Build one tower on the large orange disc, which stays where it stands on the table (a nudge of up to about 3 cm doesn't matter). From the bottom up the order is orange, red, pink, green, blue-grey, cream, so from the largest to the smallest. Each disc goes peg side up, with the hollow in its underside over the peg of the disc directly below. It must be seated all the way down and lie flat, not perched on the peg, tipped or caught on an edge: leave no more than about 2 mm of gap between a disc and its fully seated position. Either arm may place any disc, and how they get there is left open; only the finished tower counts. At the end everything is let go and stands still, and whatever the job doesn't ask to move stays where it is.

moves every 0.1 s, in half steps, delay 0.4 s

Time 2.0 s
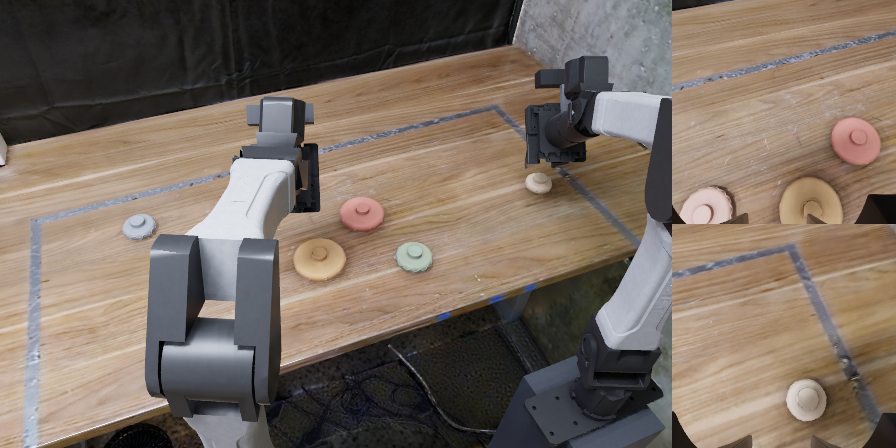C546 R596667445500573568600499501048 L483654405497568573600501502048

R511526507498510501500 L554540538496516501500
R510530503496508501500 L555544536496518501500
R508532499494506502500 L554544540496518501500
R508532497494504502500 L560546551496520501500
R509534497492504503500 L554542538496518501500
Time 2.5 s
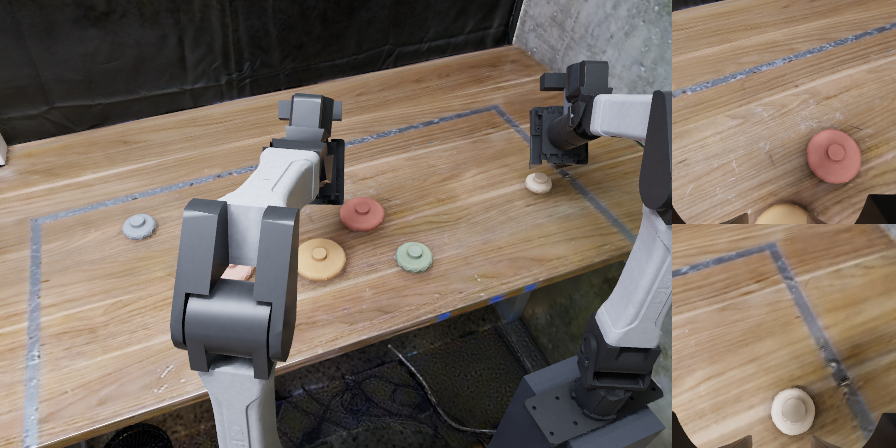C546 R599670448505573569600498495048 L493659414503568573600501495048

R509532495492504503500 L545546527494516500500
R508534493492504503500 L536544519494514502500
R506530494492504503500 L534542524494512502500
R506530494492504503500 L534544520494512502500
R506530494492504503500 L531544515494512502500
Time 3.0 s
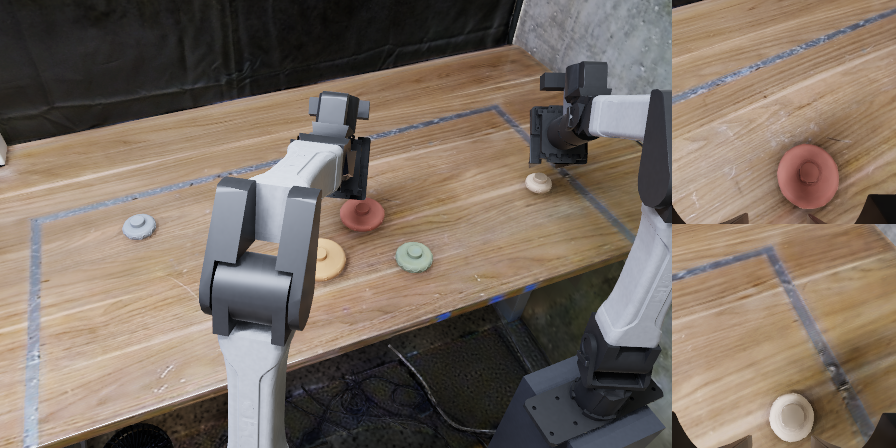C546 R600671450505572569600498494048 L502664423510568572599501485048

R506530494492504503500 L523540507494510502500
R504526492494504502500 L518540504494510502500
R502518493 L517538505494508502500
R501510496 L517540507496508501500
R500508494 L519544506496510499500
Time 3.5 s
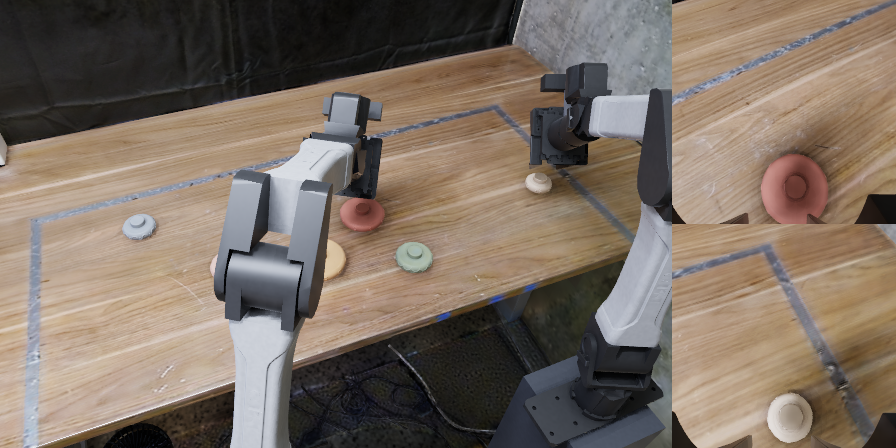C546 R600672450506573569600499493048 L507667427513569572598501481048

R500508494 L518544502494510500500
R501506496 L515540499494508502500
L512536498494506502500
L510530499494506502500
L509530497494506502500
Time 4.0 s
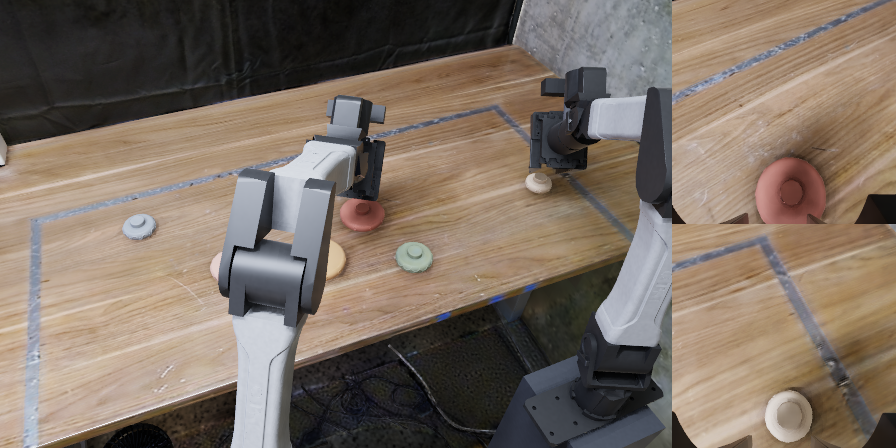C546 R600674449506574568600499492048 L509669428515568572598501478048

L509530497494504502500
L507530495494504502500
L505520496
L501508497
hold
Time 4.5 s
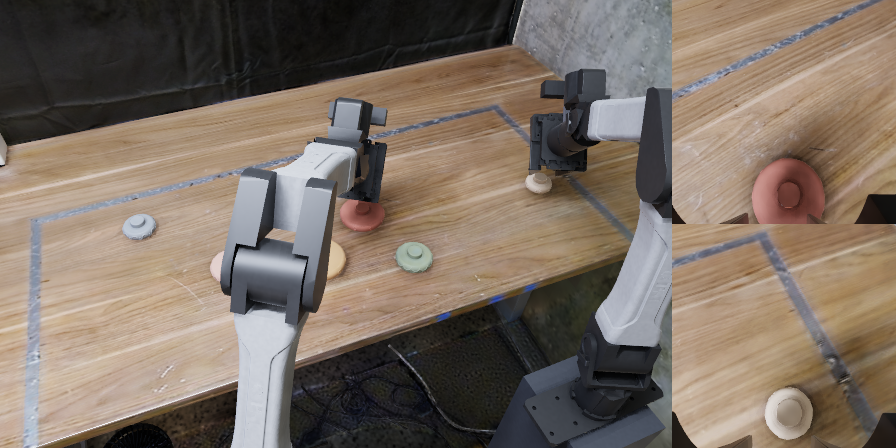C546 R600675449506574567600500492048 L509671429516569571597501477048

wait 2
L505506515
L512512530
L514516533
L512524523
L508526512
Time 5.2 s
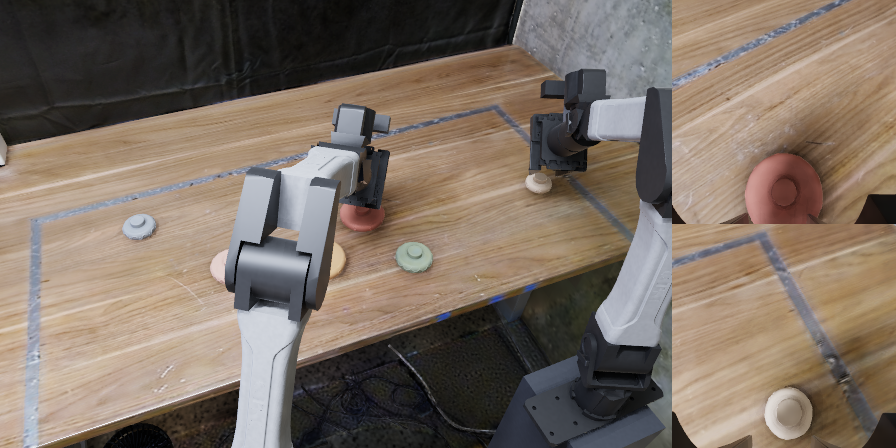C546 R600675449506574567600500492048 L510674428517570569597501475048

L505518509
L503516508
L502514506
L501512504
L501516504
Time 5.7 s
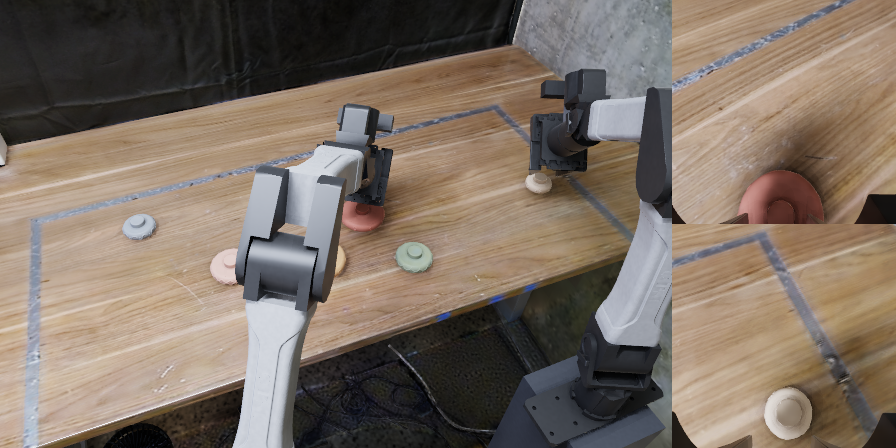C546 R600675449506574567600499492048 L512677433517570569597501474048

L501522502
L500524500
L499526496
L497528492
L497526492
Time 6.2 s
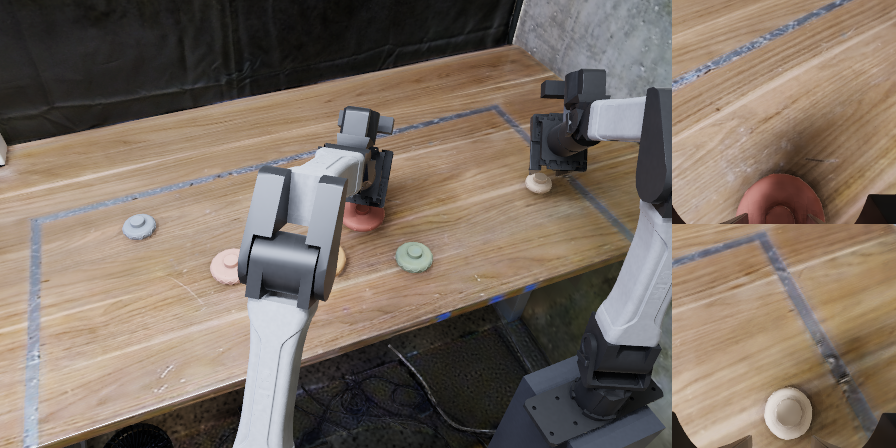C546 R600675449506574567600499492048 L513678434518569570597501474048

L497524491
L497526491494498502500
L496526489494498500500
L498526488494498500500
L496526489494498502500
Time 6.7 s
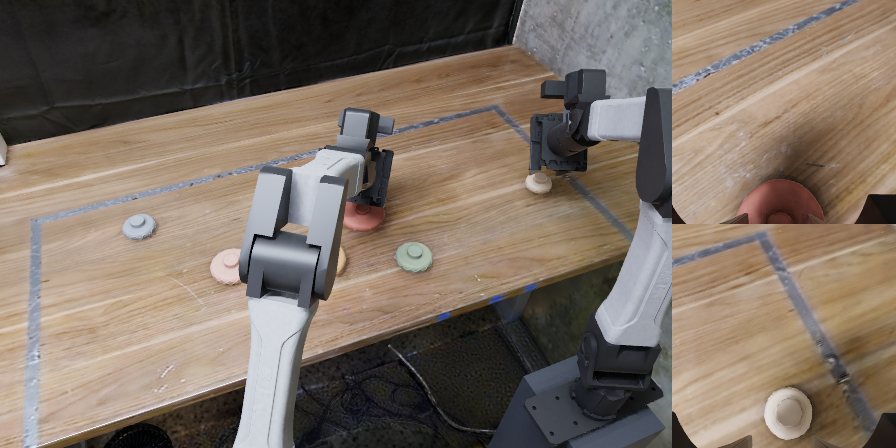C546 R600675449506574567600499492048 L513679435518568571597501474048

L497522491494498502500
L497516492
L499506496
hold
hold
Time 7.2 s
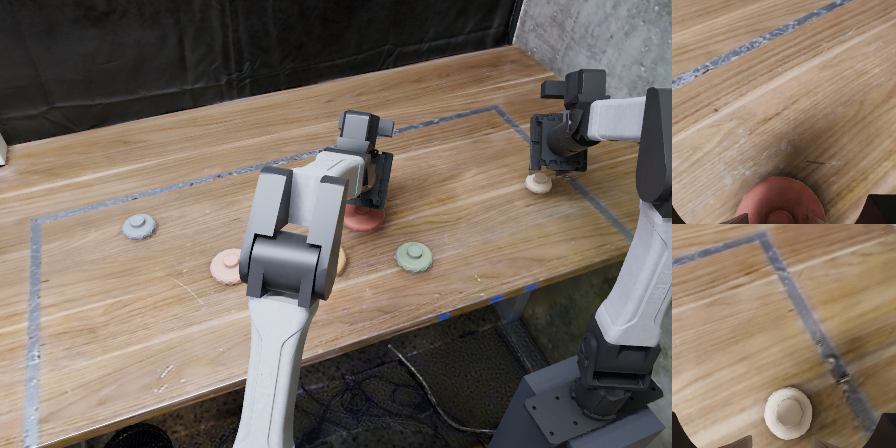C546 R600675449506574567600499492048 L513680435518569570597501474048

hold
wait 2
L500498500500498500460
L500498500500498500460
L499498498500500500463
L499498498500500500482
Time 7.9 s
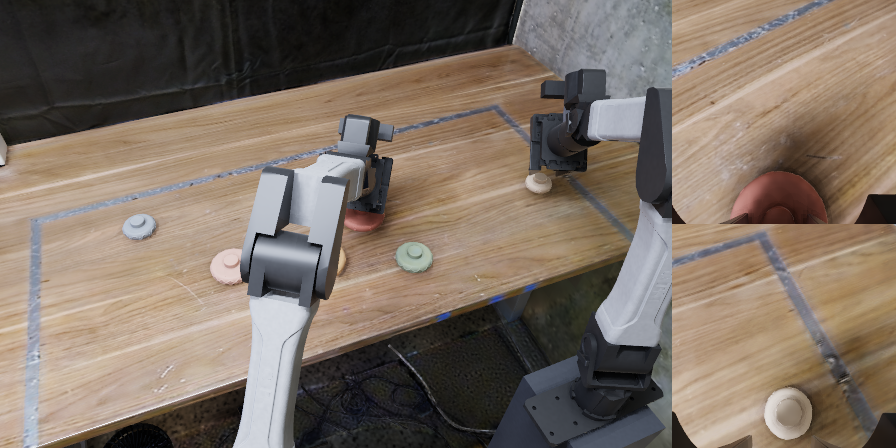C546 R600675449506574567600499492048 L513683434517570569597501474048

L497498499500500500482
L497498499500500500482
L497482499
L497466499
L495438493
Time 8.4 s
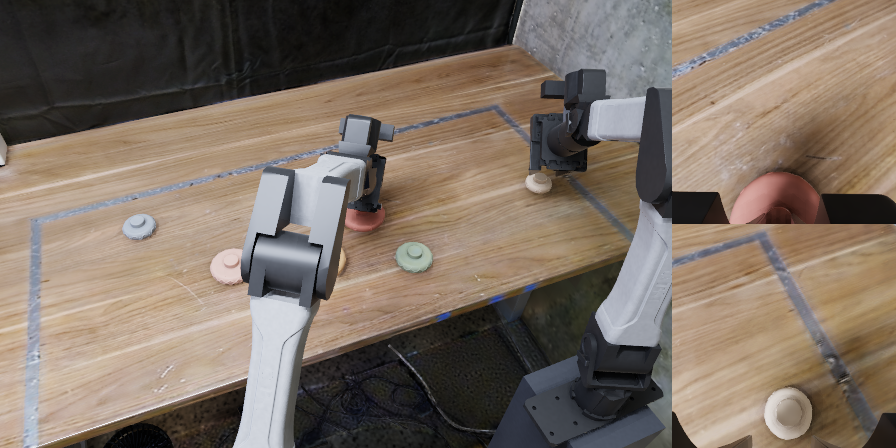C546 R600675449506574567600499492048 L513682434517570569597501475018

L492410488
L476398468504496499490
L465386455509494497490
L458382451516494497490
L449406446518492496490
L443434446516490497490
L439458441514490497490
L458462472516494497490
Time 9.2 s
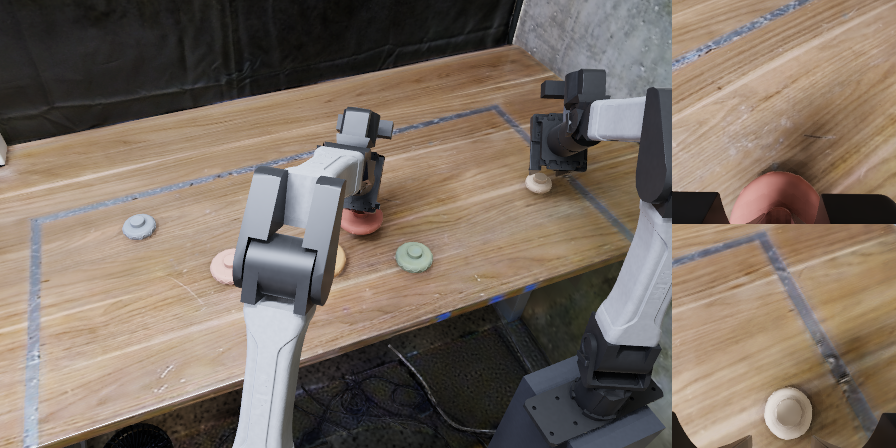C546 R600675449506574567600499492048 L511676426516574565597501475018

L462456477520494495490
L464448481524494496490
L460448471524494496490
L463448479524494496490
L471456495524496496490
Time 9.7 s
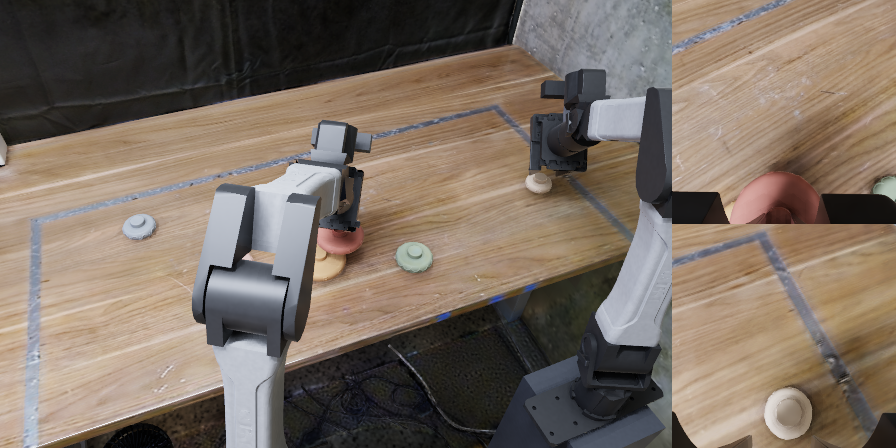C546 R600675449506574567600499492048 L501673411513575565598501480018

L480466505522498497490
L484472508520498497490
L486472509520498497490
L488468513520498497490
L488464515522498497490
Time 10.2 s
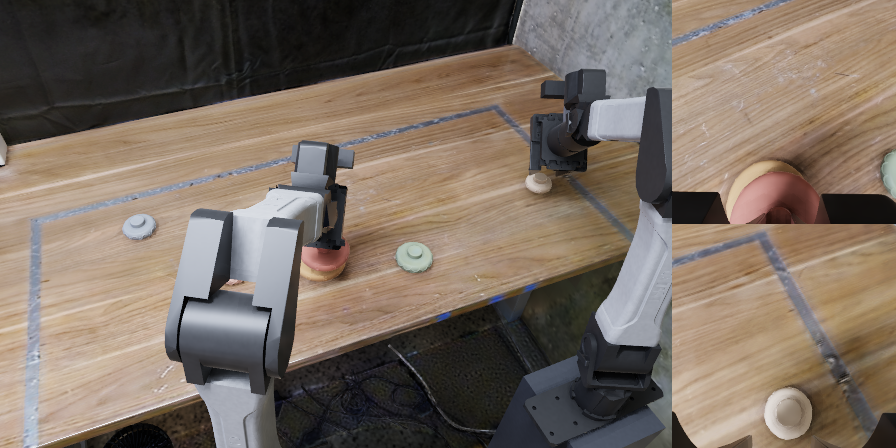C546 R600675449506574567600499492048 L495673402511573568599501484018

L490466518520498497490
L491472518518498498490
L492472520516500498490
L492470520516500498490
L492468520516500497490
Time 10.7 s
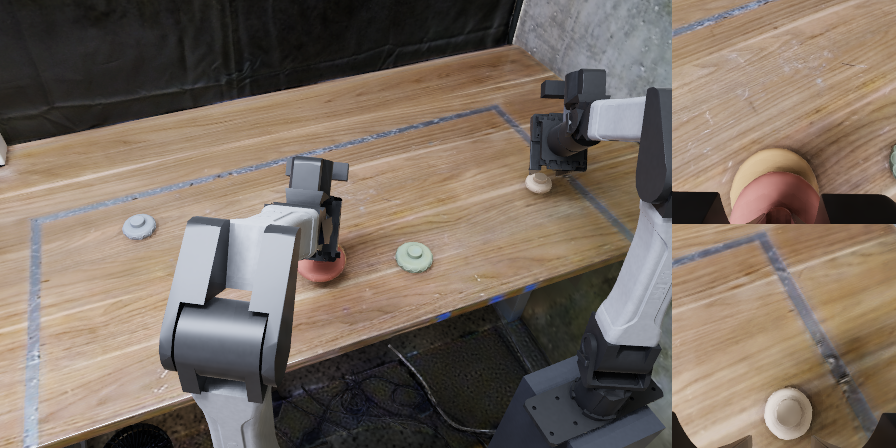C546 R600675449506574567600499492048 L493676399510572569599501485018

L491468518514500497490
L491468518515500499490
L493468517515500499490
L495470517513500500490
L498474513510500499490
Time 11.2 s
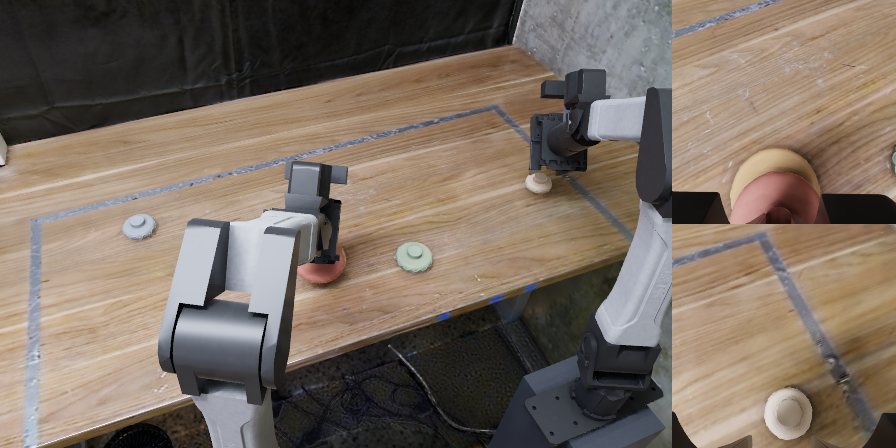C546 R600675449506574567600499492048 L493677399510571570599501485018

L500482511508500499490
L502490506
L503496501
hold
hold
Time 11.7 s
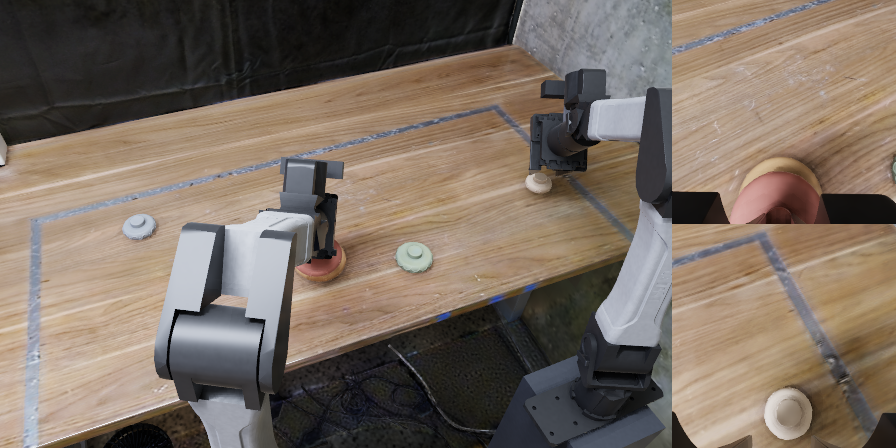C546 R600675449506574567600499492048 L492674401510567574599501486018

hold
L504506505496500501490
L503508509
L505510515494500500490
L504512518494500500490
L507516521492500501490
L507524519492500501490
L507528513490500501490
L505528509492500501490
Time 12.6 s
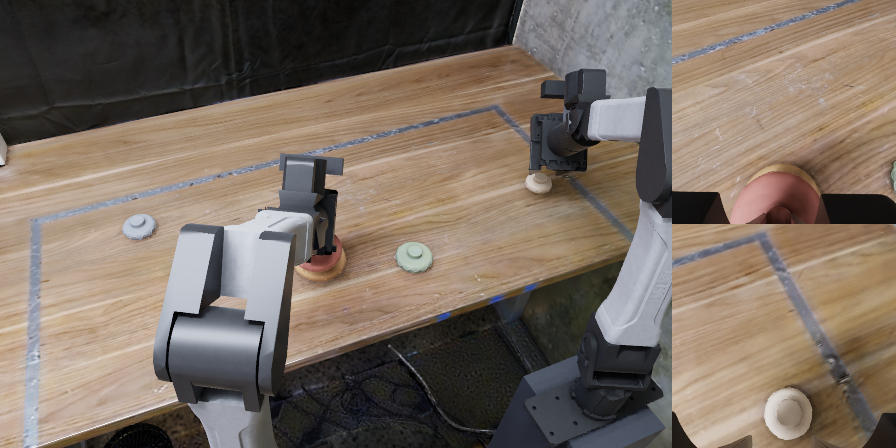C546 R600675449506574567600499492048 L492672403510565575599501486018

L505522507492500501490
L505518507494500500490
L505516507494500500490
L505518507494500500490
L504518505494500500490
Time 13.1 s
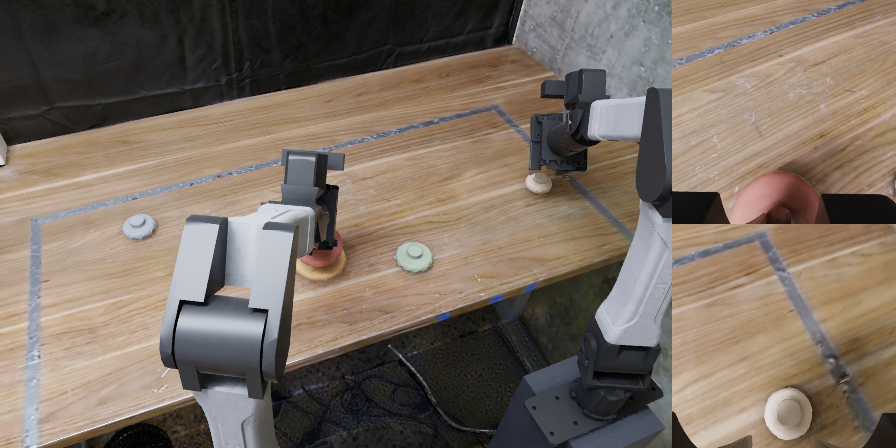C546 R600675449506574567600499492048 L492673405510566575599501486018

L503516503
L502512499
L501504497
hold
hold
hold
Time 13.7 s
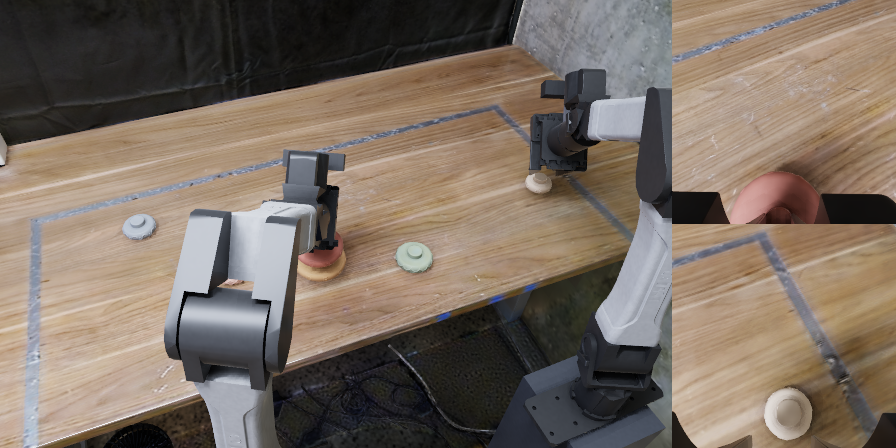C546 R600675449506574567600499492048 L492674406510567574599501486018

L502504499
L504510499498500501490
L504510499
L504514499
L501516497496500501490
L499518498
L499520498496500499490
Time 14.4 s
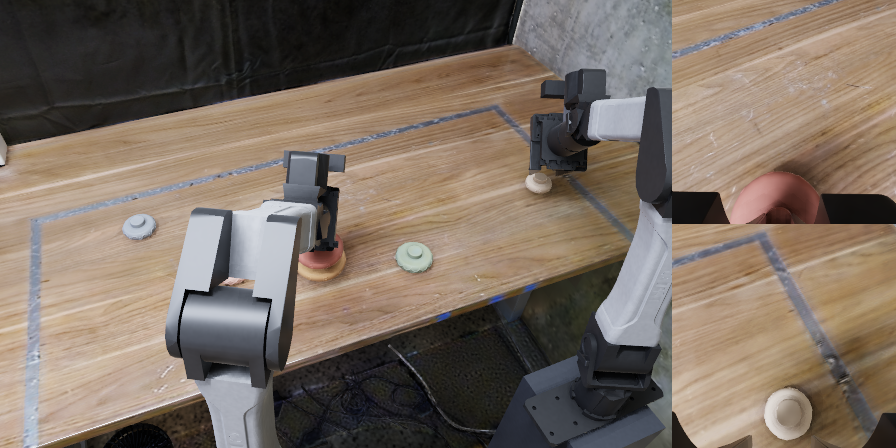C546 R600675449506574567600499492048 L493675406510568573599501485018

L499516498
L500510500
L498506501
L498506501
L497506499
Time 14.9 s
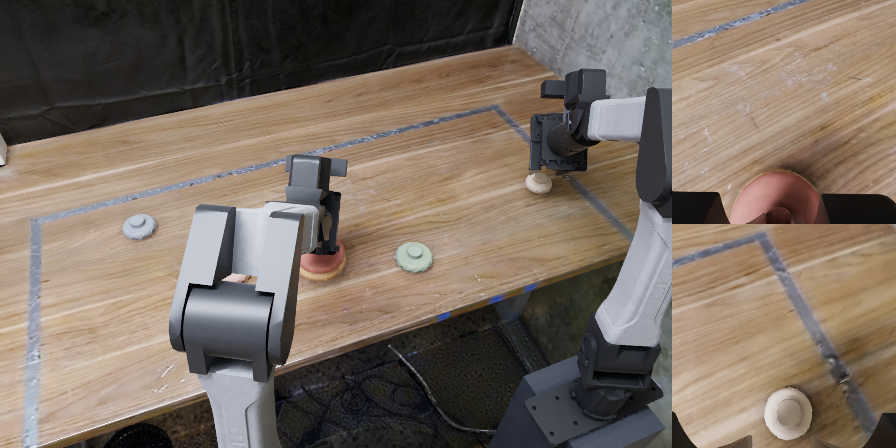C546 R600675449506574567600499492048 L493678405510570571599501485018

L497506499
L497506499
L498506501
L497506499
L499506498
L500504500
L499504498
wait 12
L501496497498500501529
L501488497498500501529
L499462498498500501527
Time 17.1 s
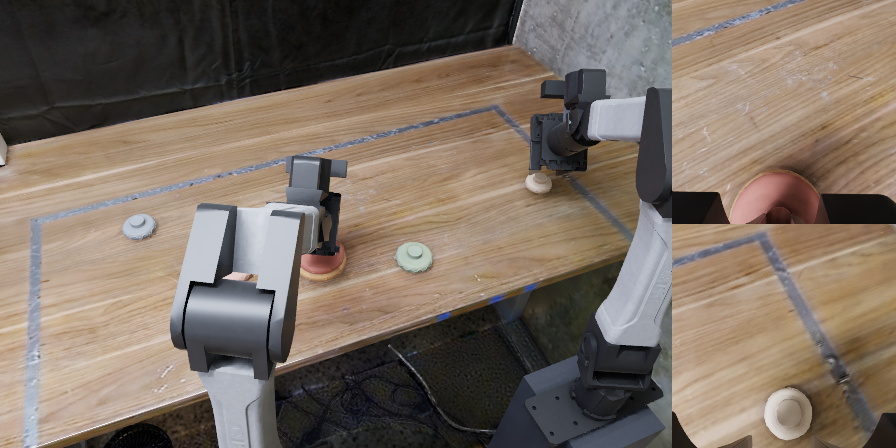C546 R600675449506574567600499492048 L493678406510570571599501485018

L497438497499498503506
L488418496
L482402496
L453410487503490501500
L425428480501484502500
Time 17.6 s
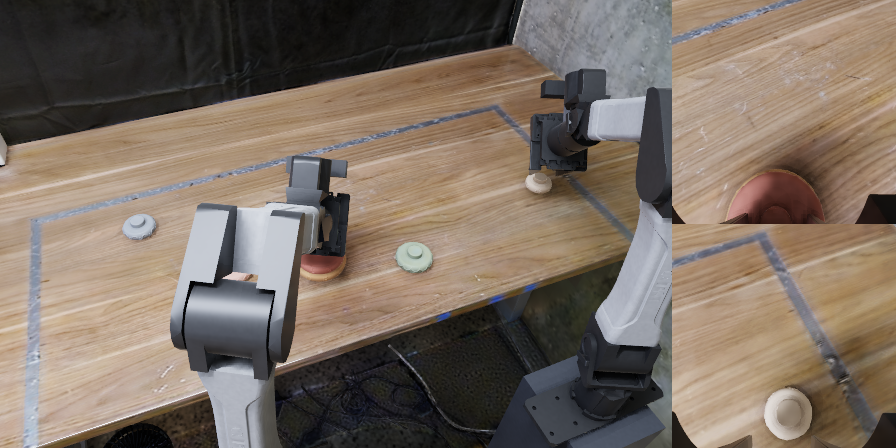C546 R600675449506574567600499492048 L494678405511570571599500485048

L417450476497480503500
L415472470495480504500
L419486469495480504500
L426488469497482503500
L418494465497480503500
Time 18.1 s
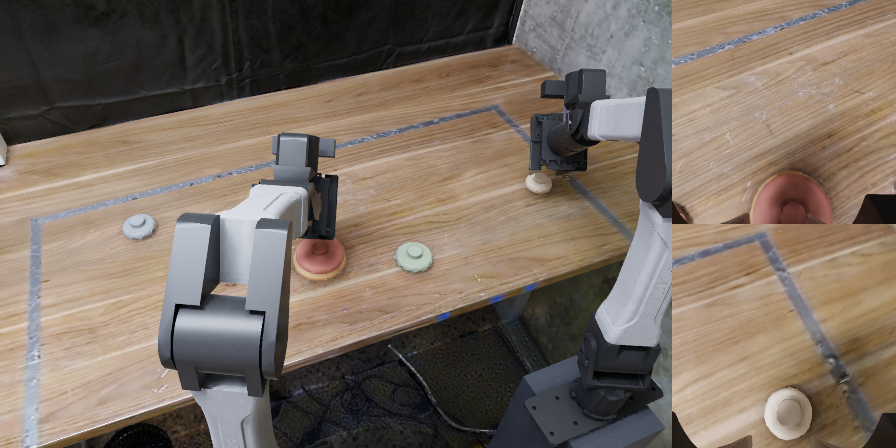C546 R600675449506574567600499492048 L489669405509570571599500488047

L420496466497480503500
L424494469497482503500
L448484478501488504500
L458484483501492504500
L465486485501494504500
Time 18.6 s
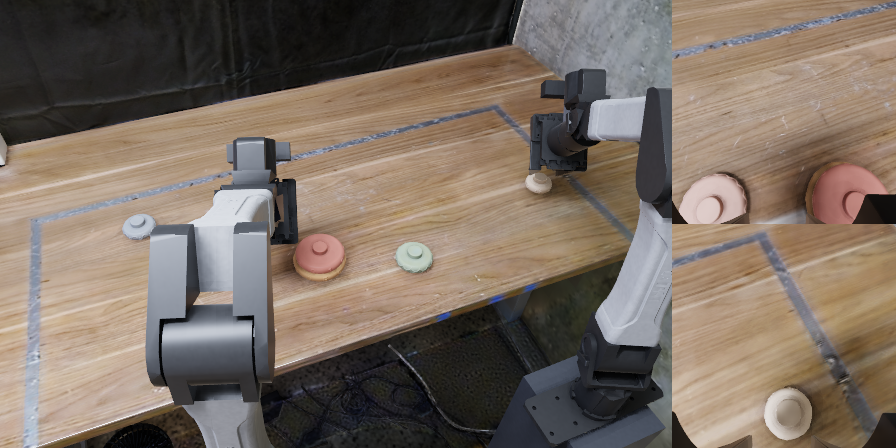C546 R600675449506574567600499492048 L471670401497573568600500504047

L464486487503492503500
L464488487503492503500
L471488489503494503500
L479484495504498505500
L484484497504498505500
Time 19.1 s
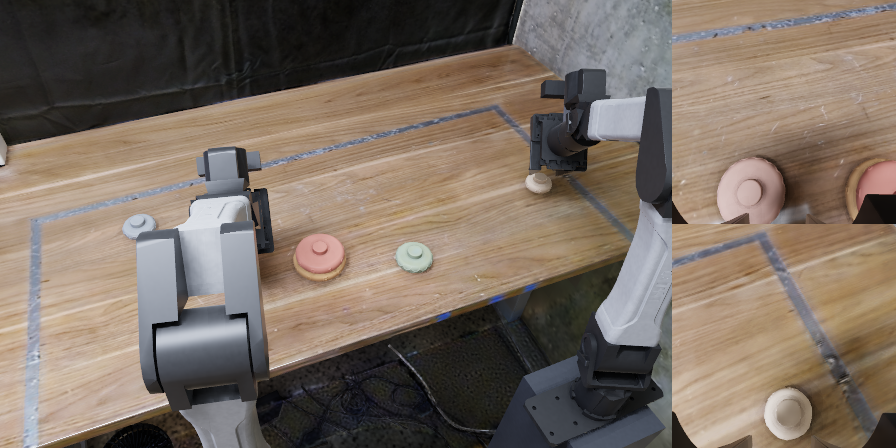C546 R600675449506574567600499492048 L462673398491575566599500514047

L484488497504498505500
L483494495503496503500
L481498494501496504500
L483496495
L487492498
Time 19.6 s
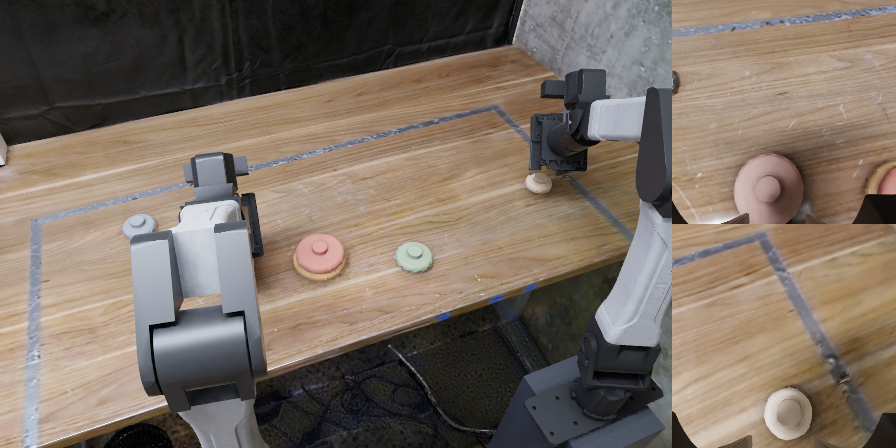C546 R600675449506574567600499492048 L458674396489575565598500517047

L490492497
L490492497
L492492494
L492492494
L492494496
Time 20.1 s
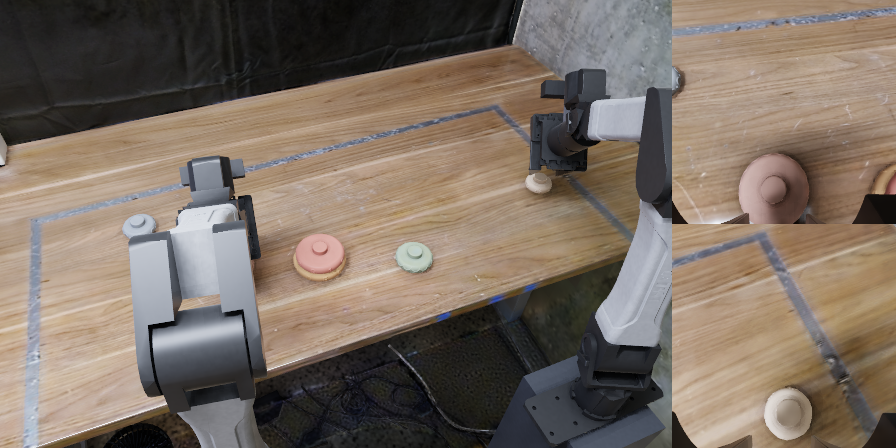C546 R600675449506574567600499492048 L457675396488574566598500519047

L494494496
L497494497
L499494496
L499494496
L499494496
L499494498
L499494498
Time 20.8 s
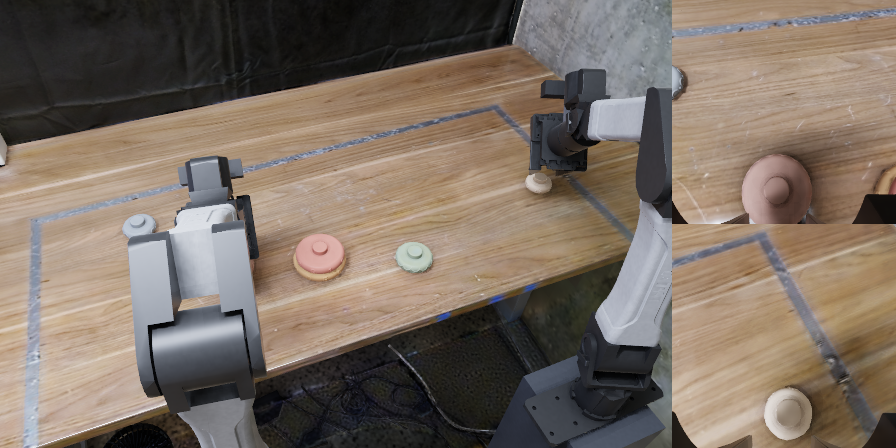C546 R600675449506574567600499492048 L456675396487574566598500519047

hold
hold
hold
hold
L496506518
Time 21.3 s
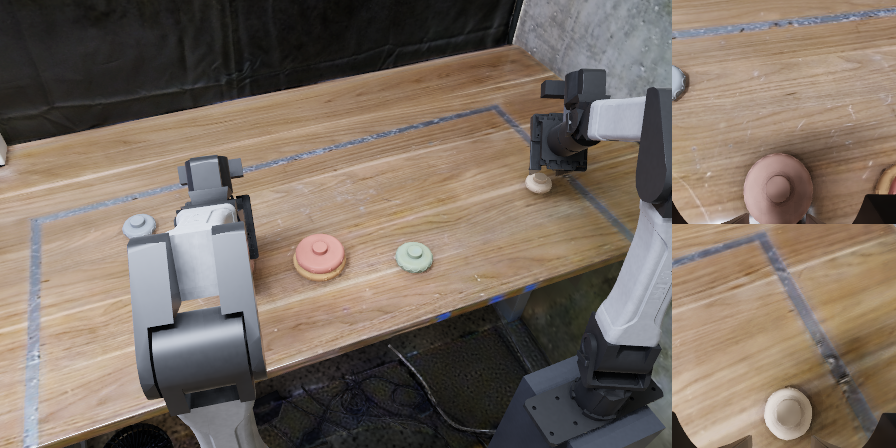C546 R600675449506574567600499492048 L456674396487574566598501519047

L492510532
L490512537
L489520540
L491526535
L493522530
L495520529
L497516527506500500500
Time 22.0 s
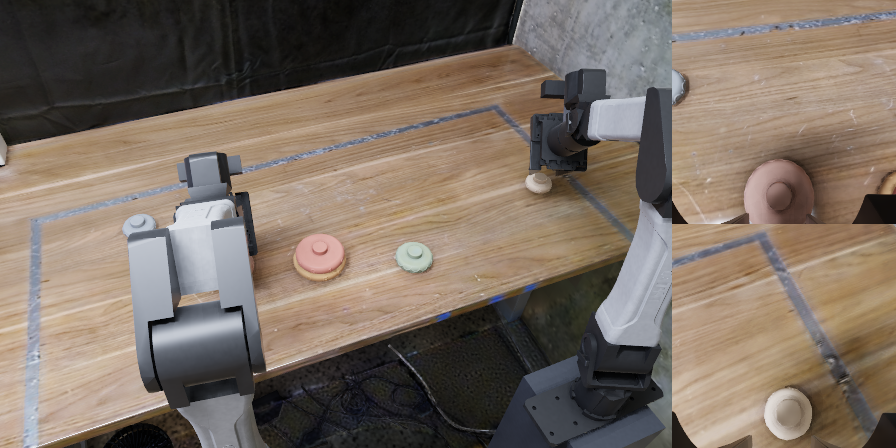C546 R600675449506574567600499492048 L455674398487574565598501519047

L497516527506500500500
L497522522
L498530518
L498530513
L500532511
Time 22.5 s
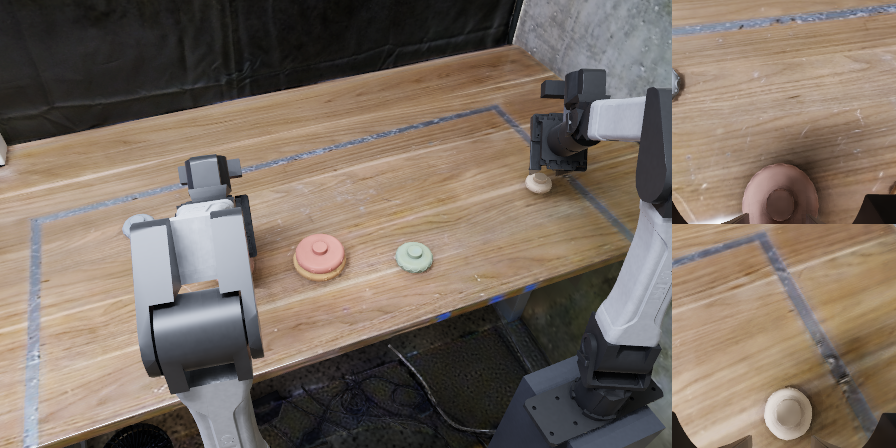C546 R600675449506574567600499492048 L454678399487575564598501519047

L501532508
L502532506
L501532504
L501530504
L501528504
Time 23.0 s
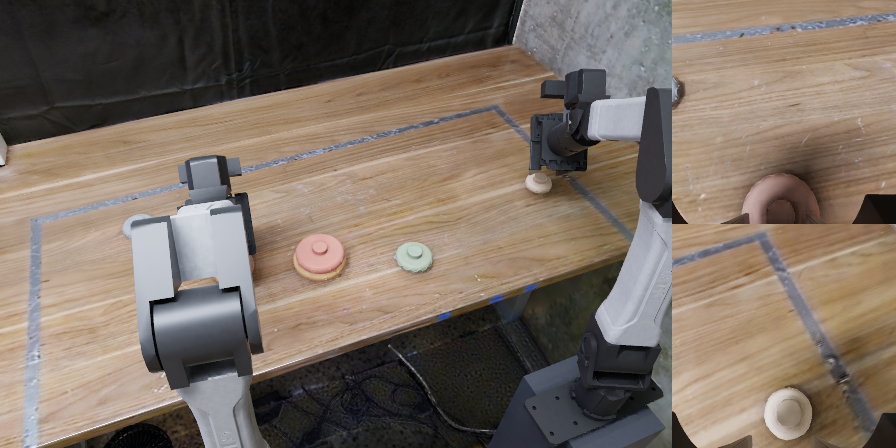C546 R600675449506574567600499492048 L454678401486573567598501519047

L501528504
L501528504
L503524501
L503514501
L501502504
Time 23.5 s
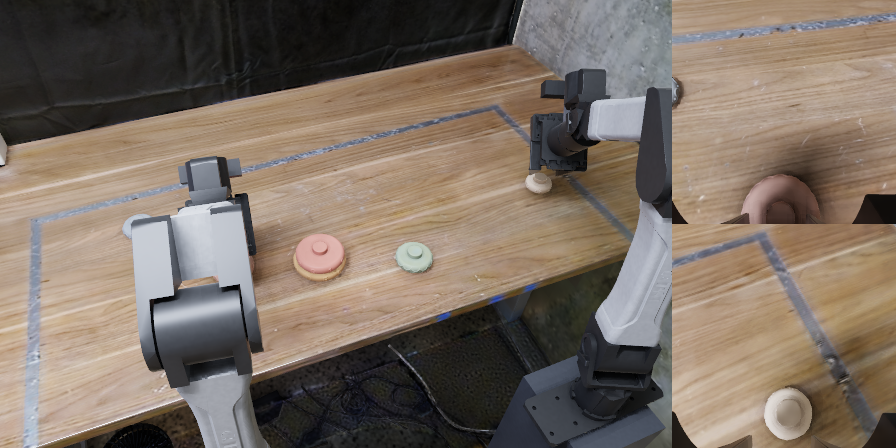C546 R600675449506574567600499492048 L454679402486573567598501519047

L502496506
L501496504
hold
hold
hold
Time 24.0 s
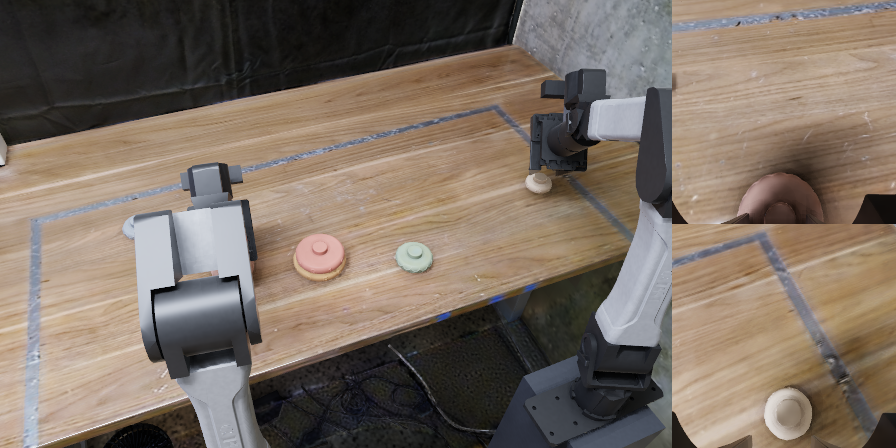C546 R600675449506574567600499492048 L454682401486574565598501519047

L500500500500500500460
L500498500500500500460
L500500500500500500467
L500500500500500500483
L500498500500500500483
L500498500500500500483
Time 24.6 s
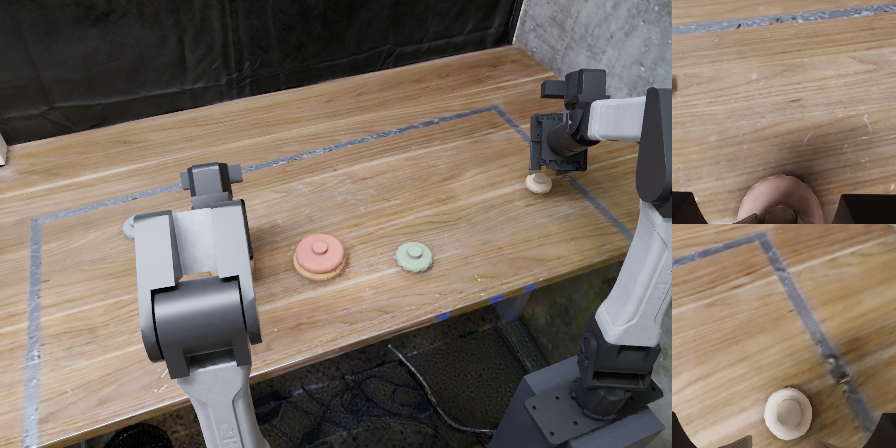C546 R600675449506574567600499492048 L454682402486574566598501519033

L500484500
L500466500
L511438500500502500490
L522412503503504501490
L546400509507510502490
L570398514511516500490
L585410513511520500490
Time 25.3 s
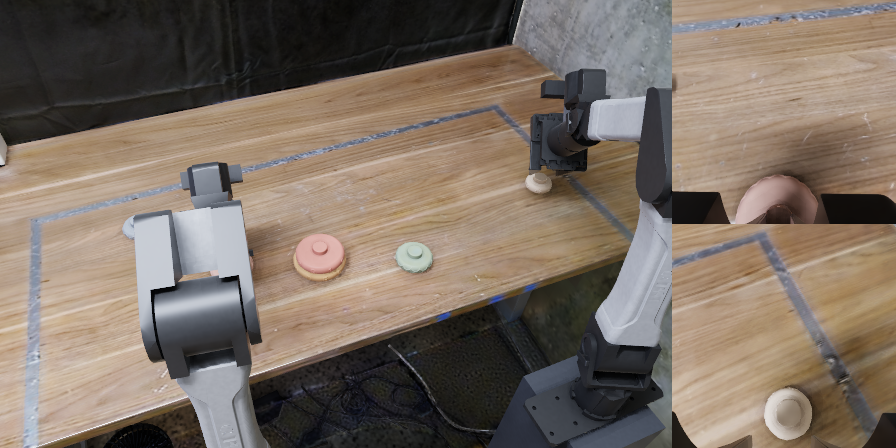C546 R600675449506574567600499492048 L454682401487575565598501519017

L565434505506516500490
L563446504504514501490
L570446505506514500490
L582440510509518501490
L570440512511514500490
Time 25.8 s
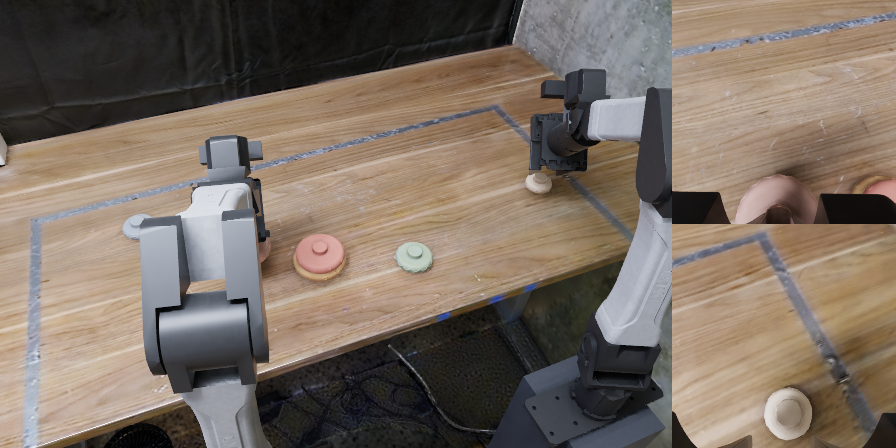C546 R600675449506574567600499492048 L464671403492574567599501511017

L570442512513514500490
L566444513513512500490
L568448512513512500490
L566448513513512500490
L549464513513510500490
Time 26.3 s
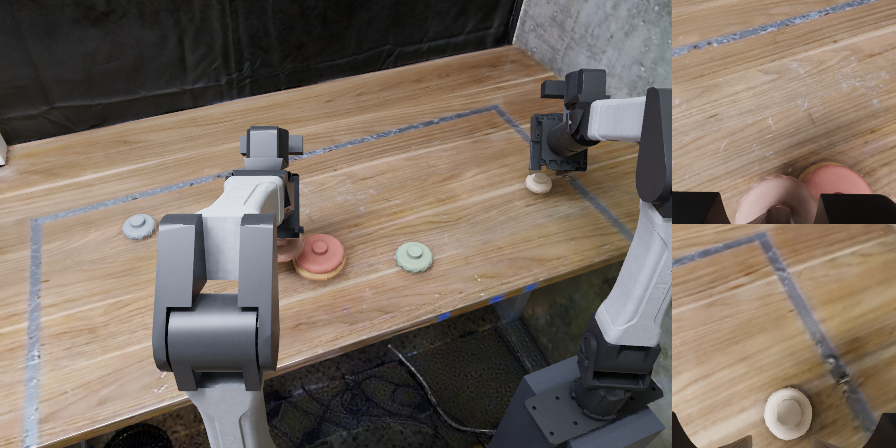C546 R600675449506574567600499492048 L478668403500575566600501499017

L530478513511508500490
L519488512511506500490
L517494513511506500490
L518500510508506499490
L519506506506508500490
